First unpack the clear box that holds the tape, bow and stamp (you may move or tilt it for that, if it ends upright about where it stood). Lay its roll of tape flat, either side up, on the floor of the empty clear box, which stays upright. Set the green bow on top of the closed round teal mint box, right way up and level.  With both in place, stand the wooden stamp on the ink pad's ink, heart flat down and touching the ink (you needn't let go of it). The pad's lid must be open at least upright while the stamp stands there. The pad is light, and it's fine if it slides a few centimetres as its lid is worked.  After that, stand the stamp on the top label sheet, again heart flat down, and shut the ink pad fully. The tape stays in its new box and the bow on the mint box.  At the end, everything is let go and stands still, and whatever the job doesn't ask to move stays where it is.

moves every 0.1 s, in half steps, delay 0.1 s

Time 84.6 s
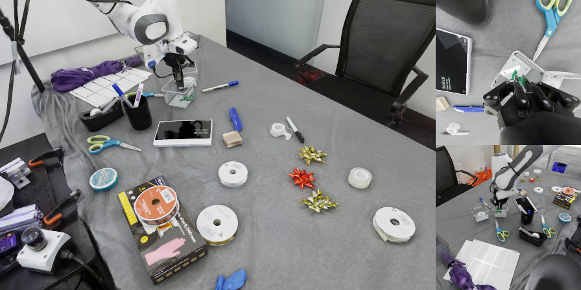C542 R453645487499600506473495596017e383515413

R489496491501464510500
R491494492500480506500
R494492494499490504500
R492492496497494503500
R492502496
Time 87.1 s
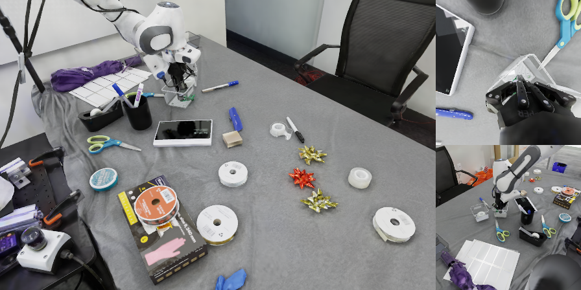C542 R451652487494600506459492591004e387520412

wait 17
R496500493492494502497
R494500489485490505497
R493500485480486509497
R496498487476484510500
R503500491475482508500
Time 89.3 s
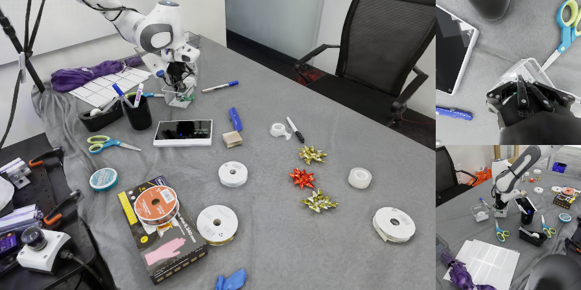C542 R449652485491600499454497589000e387520413

R510504492474482504500
R513512496474480504500
R513516496473480502500
R514516498473478502500
R514516498473478502500
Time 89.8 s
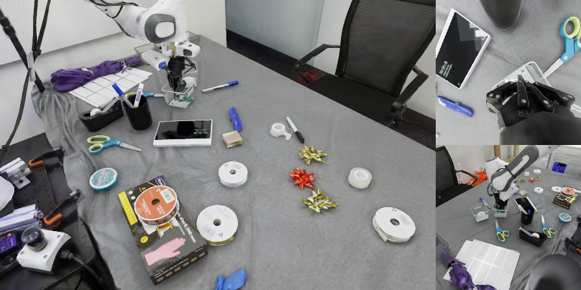C542 R448650482490598486447507584000e386522415

R515514501480482502500
R516514503488488502500
R515514506492492502500
R512512504494494502500
R509510503494494502500
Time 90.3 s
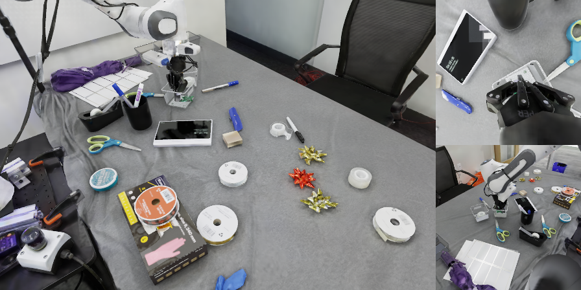C542 R449651481491597477442513580000e386527418

R509510503494494502500
R509508508496494501500
R510504511
R508500510
R502500508
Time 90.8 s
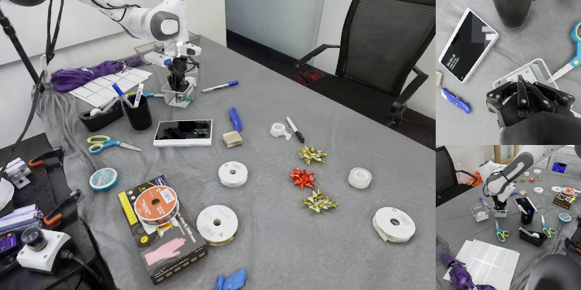C542 R450652481491596474439515578000e386529419

R501500504
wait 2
R497498499
R497498499
R497498499
R497498499
R497498499
R497498499
R497498499
R499486503
R499474504
R501462508
R501452510
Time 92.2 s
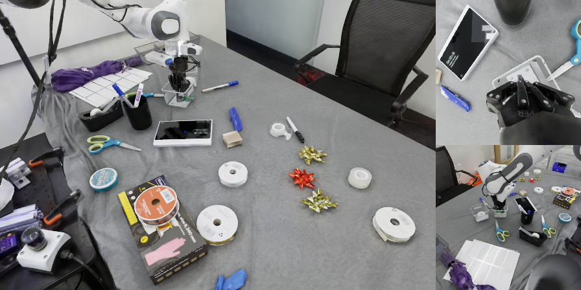C542 R451651482491596474439515578000e386530419

R500446513
R500446513
R499458509
R497472505
R496482506511512501514
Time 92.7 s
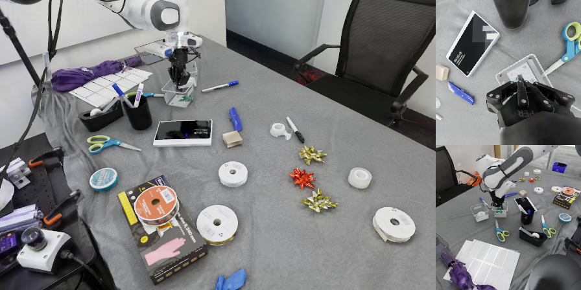C542 R452644484491596474439515578000e386528419

R494486508519524500512
R495484510527534498509
R496482508532540496500
R494480502534542495500
R488478502535542497500
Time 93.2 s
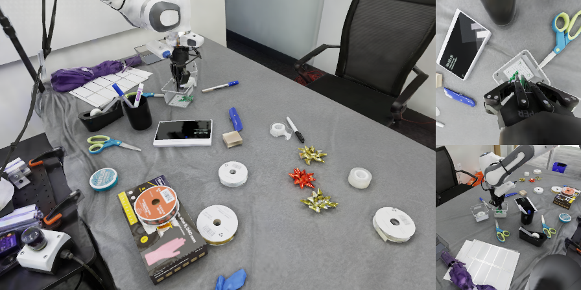C542 R453644487490599487451506587012e386524417

R484476501535542497500
R480476502535542497500
R480474502533542498500
R479474501533542498500
R482474502533542498500
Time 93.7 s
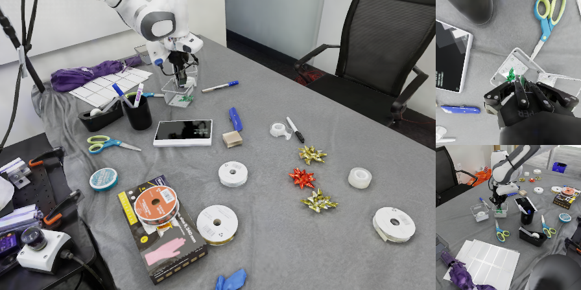C542 R453642490492599512476486596012e385516411

R482474502535542497500
R484476497525530498500
R484480490515520499500
R486480490508510499500
R490482495506508500500
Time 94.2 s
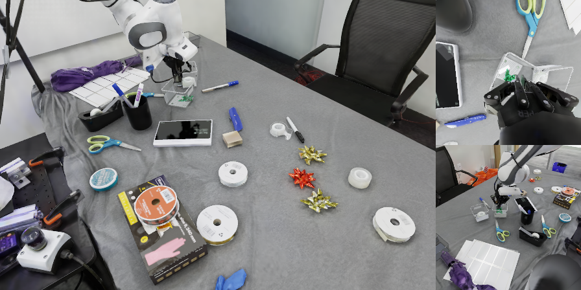C542 R452641490496597526490474596012e385511407

R491484497504506499500
R492486496504506499500
R492488496
R494490496
R497494497
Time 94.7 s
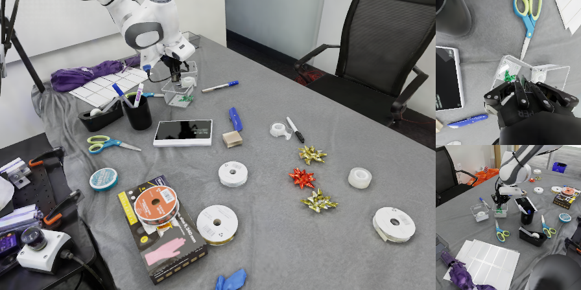C542 R451640490497596528493472596012e385510406

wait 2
R503504501
R503504503
R503504503
R503502503
R503502503
R503502503
R503502503
R503502503
R504512507499510504500
R508522510497520511500
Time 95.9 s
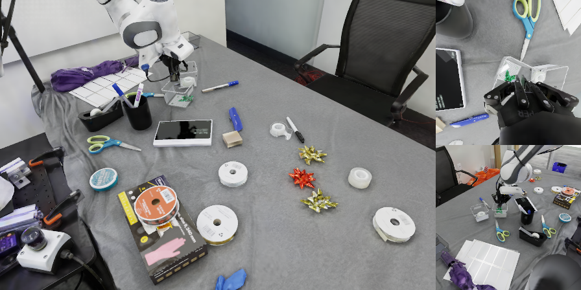C542 R450639490497596528495472596012e385509405

R509530514496526514500
R509532516496526514500
R509530516496524514500
R507528515494522515500
R507524515494522515500
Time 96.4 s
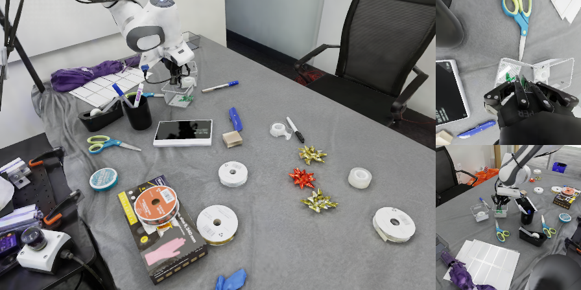C542 R451643491495596528512472595012e386512407

R507522515494520513500
R505518515495516510500
R504514511496510508500
R501510508496506506500
R500506506496502506500
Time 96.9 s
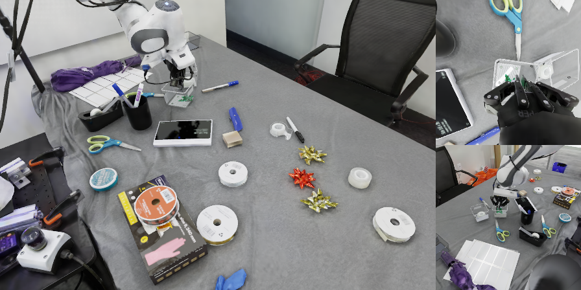C542 R452646492493596528523474594012e387515409

R499504504
R499504504
R501504504
R501504504
hold
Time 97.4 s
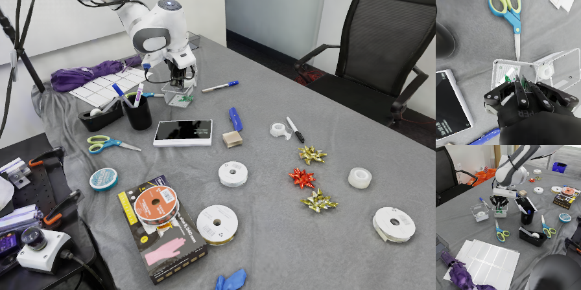C542 R452646493491596527524476594012e387516410

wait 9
R497504499
R499508498
R499514498
R499520498
R500518500
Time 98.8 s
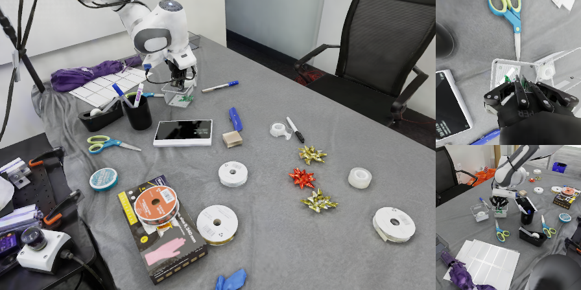C542 R452647493491596526524477594012e387517411

R501514502
R503508503501500497488
R504504505501500497488
R504504505501500497491
R504504505
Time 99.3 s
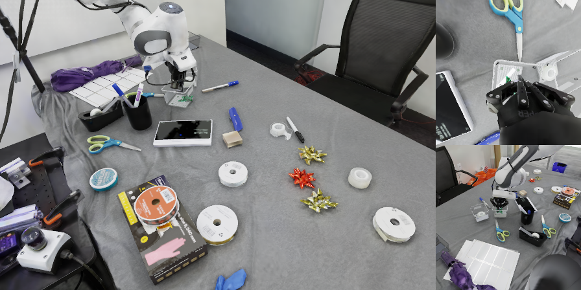C542 R452648492490596526524477594000e387518411

R504504505
R504504505
R503502503
hold
hold
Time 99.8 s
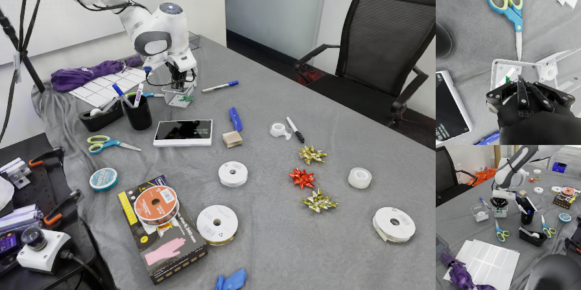C542 R452649493491596526524477594000e387518411

hold
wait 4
R494500496497484499500
R491500492494470496500
R488500489492458494500
R484500484488452496500
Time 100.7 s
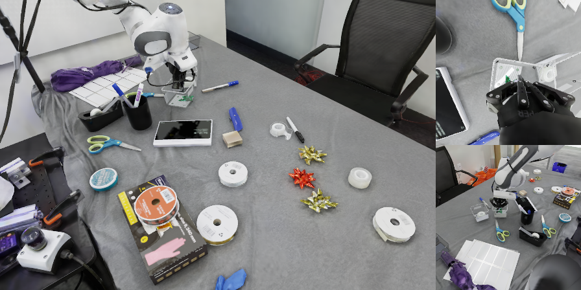C542 R452649493492596525517476596000e387518411

R481500481486448496500
R482500478486448496500
R484500476486448496500
R483500474486446496500
R483500474488446496500
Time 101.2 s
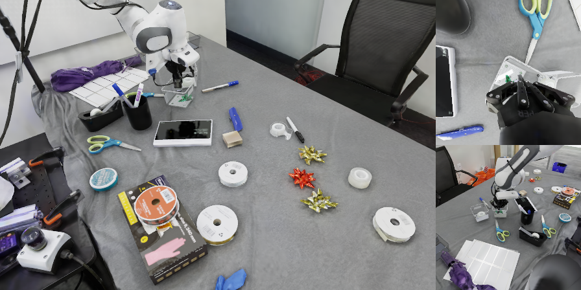C542 R449649491489598517483482597000e387518411

R485500473490446495500
R488498477491462499500
R491496478492476501500
R493496479492488502500
R496494480494492502500
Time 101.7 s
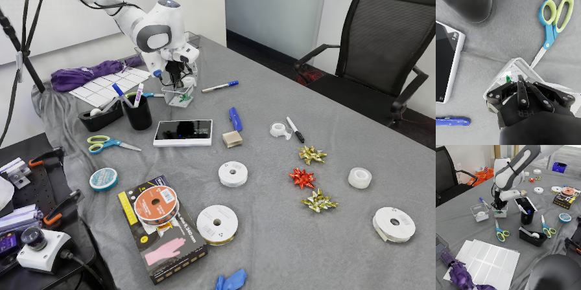C542 R448650490489599513463484592000e387518411

R496494482494494502500
R496494482494494502500
R497494484494496502500
R498492488
R498492492
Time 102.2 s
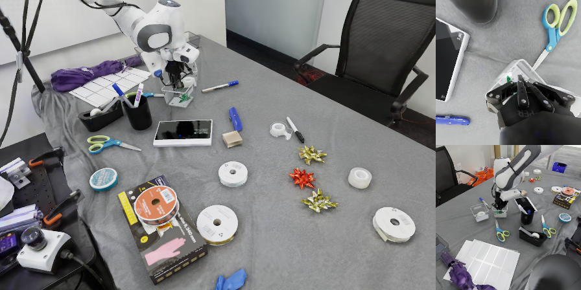C542 R447650488489599510461486591000e387518411

R499494496
R498496501
hold
hold
hold
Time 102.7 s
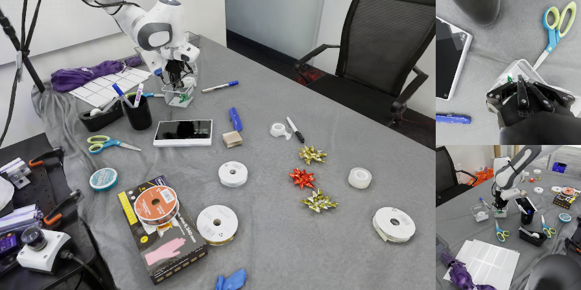C542 R448649488488599509460487591000e387517411

hold
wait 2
R499500498500502500514
R499500498500502500508
R499500498500502500505
hold
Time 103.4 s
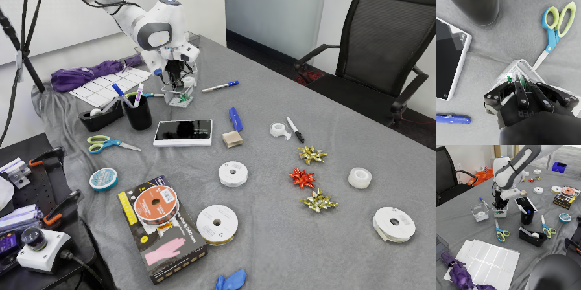C542 R447649488488599509461487591010e387517411

hold
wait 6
R500492500
R500482500
R500476500
R500470500
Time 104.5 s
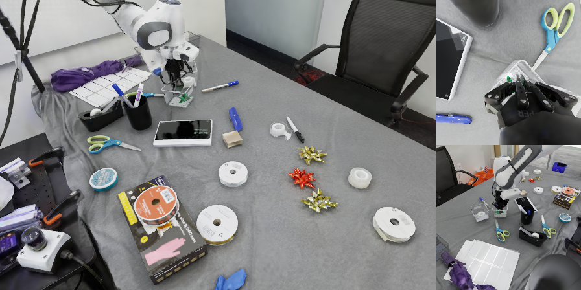C542 R447648488488599510461486591008e387517410

R497478499
R497486497
R503496497496502495527
R510502497494504489527
R516504497494504483524
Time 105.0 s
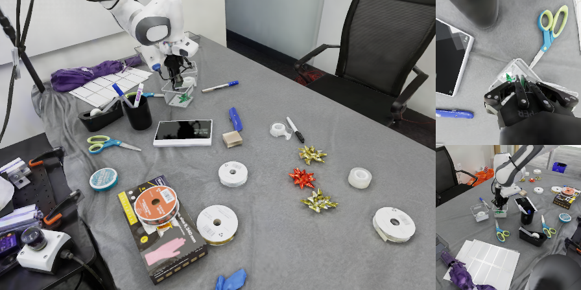C542 R448644488490599510462487592021e386514410

R521504499495504478515
R521504501494506477506
R522504503494506477500
R518502503496504480500
R511502503498502486500
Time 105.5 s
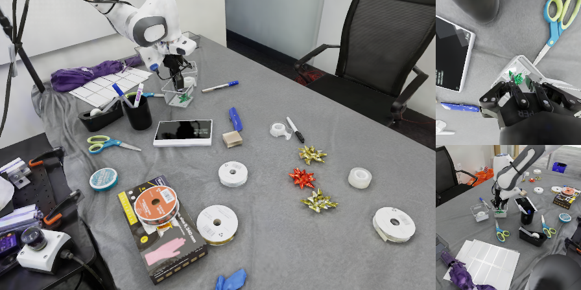C542 R451645488501600507464494593036e383514411

R509500501499500492500
R509500501498500494500
R509498501498500494500
R507498502
R504500505
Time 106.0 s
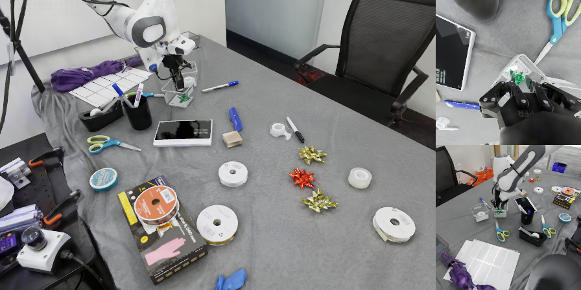C542 R452645487503600506465495594036e382514412

R502500506
hold
hold
R502504499
R502504499
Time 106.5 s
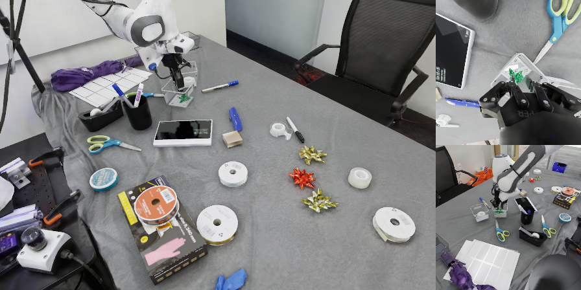C542 R452645488504600506465496593036e381514413

hold
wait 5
R501510502501488497500
R501518504503480497500
R499518503503480497500
R497520503504486499500
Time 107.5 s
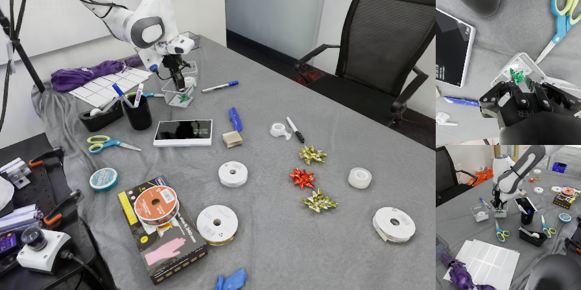C542 R452646488506600506460497592036e381514413

R499518503503490501500
R501514502503494501500
R501514502
R501516502
R501514502
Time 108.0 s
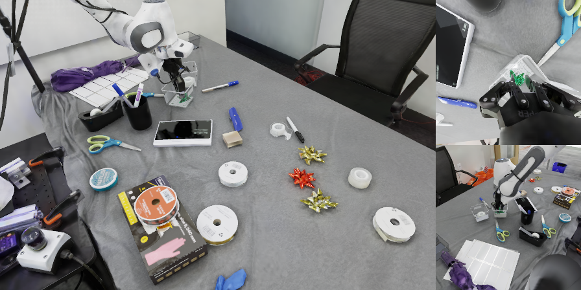C542 R452649488507600507458497591036e382516414

R501510502
R501506504
R501502504
R501502504
R503502503503496501482
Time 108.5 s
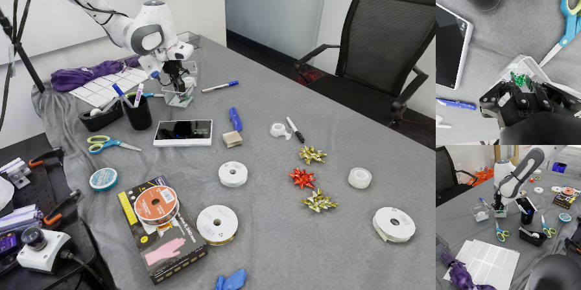C542 R452651488507600507457496590036e382516414

R503500503501498502482
R503500503501498502485
R501500504500500500495
R501500504
hold
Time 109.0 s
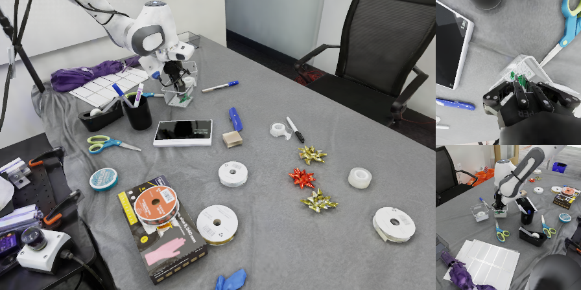C542 R452651488506600508456495590017e383517414

hold
hold
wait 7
R497482499
R497466497
R496434493
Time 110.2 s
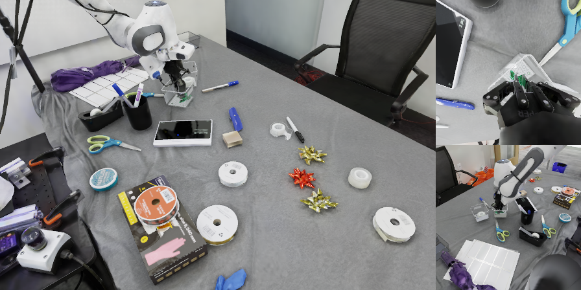C542 R452650489506599509456495590017e382516413

R494406487
R489370480
R483346474
R479378469
R476422466
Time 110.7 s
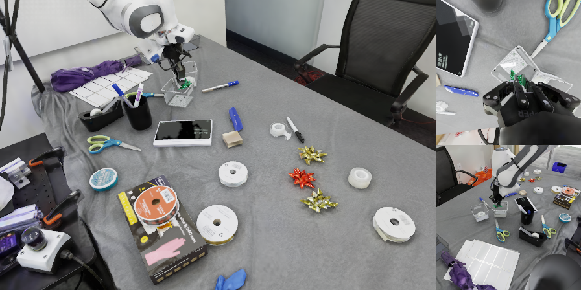C542 R454631490507599510456494590017e380509410

R476466466
R479494469
R482502472
R487498479
R492490488
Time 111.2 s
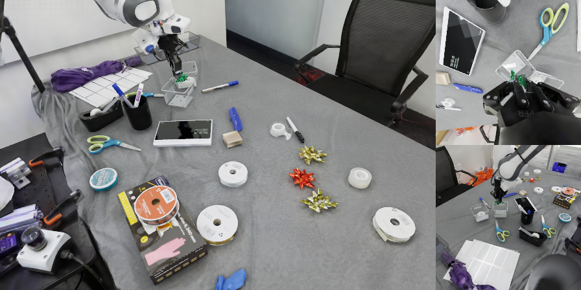C542 R451629487506600507456496590017e377504407

R497486497
R500488500
R503494501
hold
R503506503
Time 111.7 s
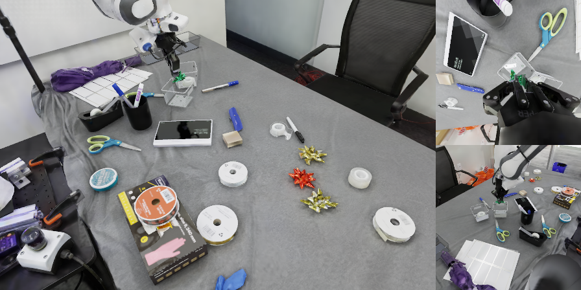C542 R450626486506600508457496590017e376503406

R503506503
R504506505
R504504505
R504504505
R504504505
R504504505
R504504505
R504504505
R504502505
R504502505
R504500505
R504500505
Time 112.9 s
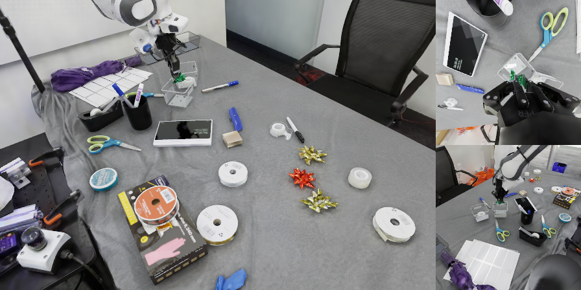C542 R450627486506600508457496590017e376503406

R503498503
hold
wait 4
R496500480501496502500
R494500462
R491500435501490502500
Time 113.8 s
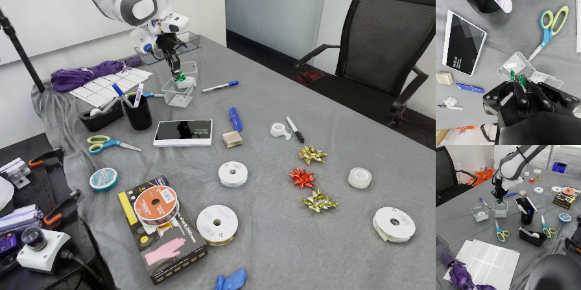C542 R451627486506599508456496590017e376503406

R486498412501488502500
R478492377501484502500
R469486352503482501500
R458482335503480501500
R448482328504478501500
